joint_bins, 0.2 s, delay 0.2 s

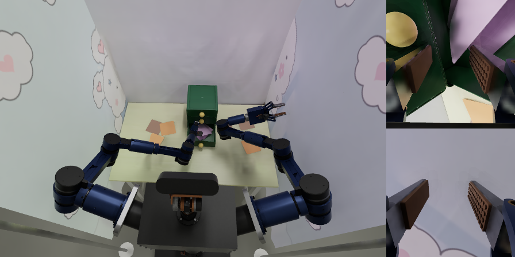R joints 157 -90 38 6 -134 0, 526 -457 342, 12 -95 27, -45 -30 -84, 46. L joints 21 94 -68 -17 67 -5, 561 -1 84, 76 -9 -65, -62 21 -76, 43. Camera -187 -29 1282, 52 3 -85, 4 -100 -1

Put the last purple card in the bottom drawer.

128 128 128 128 128 128 152 127 125 119 128 134 127 152
